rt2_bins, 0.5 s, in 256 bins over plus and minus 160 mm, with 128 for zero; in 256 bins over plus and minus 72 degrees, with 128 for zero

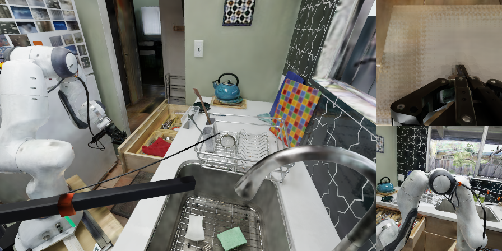R 432 204 136, 29 -64 -71, 91 42 0, 0. Camera -7 -683 796, 66 57 -49, 65 -76 0

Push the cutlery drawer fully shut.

0 162 59 127 128 128 128 255
